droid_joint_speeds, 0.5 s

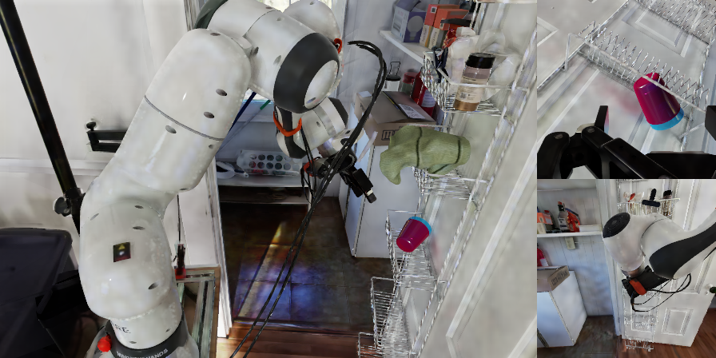R joints 21 35 31 -108 -71 120 85, 519 394 106, 53 -33 -78, -6 90 -43, 88. Camera 179 -369 669, 6 84 -54, 100 -7 1

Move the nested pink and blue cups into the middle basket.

[0.04, 0.06, -0.02, 0.06, -0.05, -0.02, 0.01, 0.00]
